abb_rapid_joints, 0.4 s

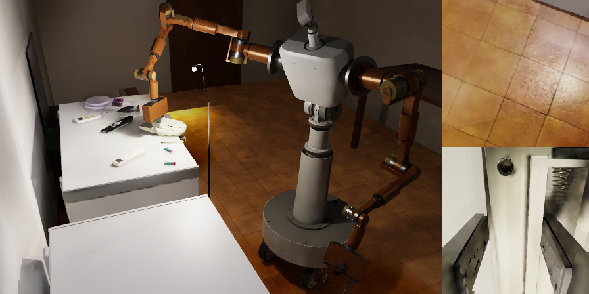R joints 39 21 -47 -90 104 54 98, 602 -594 35, 0 0 -100, -94 -35 0, 26. L joints 73 98 -93 -81 9 44 -17, 527 458 -315, 49 -1 -87, 0 -100 1, 84. Base. Head -53 46. Camera 1602 940 850, -61 -65 -45, -73 69 0
T_ROB_R: MoveAbsJ [39.3,20.7,-47.0,-90.0,103.7,54.4,98.5], vmax, fine, tool0;
T_ROB_R: g_MoveTo 26.3;
T_ROB_L: MoveAbsJ [73.2,98.1,-93.4,-81.3,9.1,44.4,-16.7], vmax, fine, tool0;
T_ROB_L: g_MoveTo 84.0;
Set_base [0.0,0.0,0.0];
Set_head [-53.2,45.7];

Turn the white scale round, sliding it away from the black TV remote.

T_ROB_R: MoveAbsJ [40.2,19.3,-48.0,-91.0,103.0,54.3,107.2], vmax, fine, tool0;
T_ROB_R: g_MoveTo 14.7;
Set_head [-53.0,45.7];
